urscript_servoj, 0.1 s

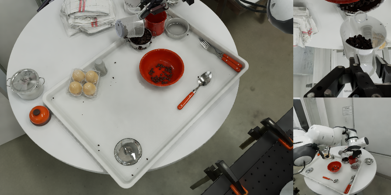R joints -34 77 26 -48 29 106 -113, 755 -85 166, 16 81 -56, -98 21 3, 25. Camera 223 331 828, 35 -29 -89, -64 -77 0
servoj([-0.5930, 1.3511, 0.4578, -0.8299, 0.5049, 1.8457, -1.9774])
rq_move(179)

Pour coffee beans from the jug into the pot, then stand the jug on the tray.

servoj([-0.5951, 1.4205, 0.4705, -0.7266, 0.5218, 1.7907, -1.9813])
rq_move(254)
